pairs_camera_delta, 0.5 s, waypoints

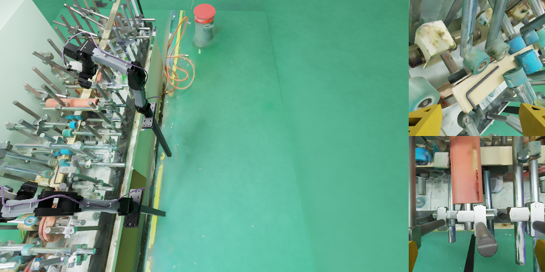R -668 -325 1090, -47 36 80, 3 -90 43, 93. L -889 272 969, -31 -36 88, 49 -85 -18, 61. Camera 2034, 0 -42 -91

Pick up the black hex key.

L: position x=-6 y=-6 z=+38 rotation rx=-2.3 ry=-9.5 rz=+34.5 grip=-1
